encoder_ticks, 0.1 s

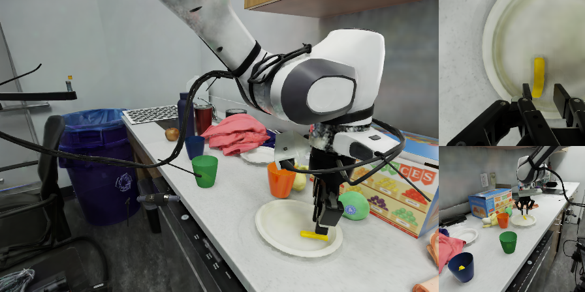R joints -5 20 -17 -114 7 133 32, 570 -213 43, 0 0 -100, 84 54 0, 31. Camera 178 -342 357, 63 69 -37, 73 -68 -1
1995,2280,1857,753,2131,3566,2411,31

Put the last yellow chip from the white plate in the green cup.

1990,2282,1863,755,2132,3566,2411,32
